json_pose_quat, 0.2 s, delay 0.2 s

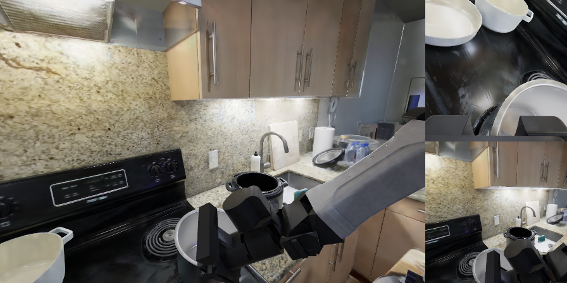R 288 314 140, 53 64 -55, 85 -41 34, 14. Camera 4 425 515, 87 -43 -24, -44 -90 -3
{"arm": {"position": [0.288, 0.314, 0.140], "rotation": [0.107, -0.703, -0.532, -0.460], "gripper": 0.014}}

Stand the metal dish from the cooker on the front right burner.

{"arm": {"position": [0.287, 0.319, 0.148], "rotation": [0.115, -0.690, -0.538, -0.471], "gripper": 0.000}}
